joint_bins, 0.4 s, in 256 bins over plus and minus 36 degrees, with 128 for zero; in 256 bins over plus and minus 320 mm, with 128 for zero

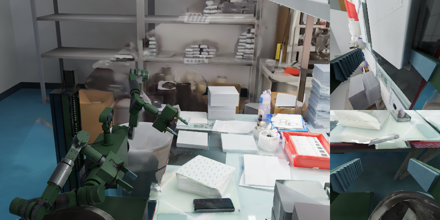R joints 104 27 -23 -124 121 97 59, 303 -430 38, 80 0 -60, -1 -100 -1, 86. L joints -85 75 21 -123 -107 64 -9, 476 154 50, 84 -1 -55, -55 1 -84, 86. Torso joints 155. Base. Camera 610 -1779 873, -11 93 -34, 99 12 0

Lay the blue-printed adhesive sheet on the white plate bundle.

128 128 128 128 128 128 128 255 124 127 124 127 124 131 129 255 128 128 128 128
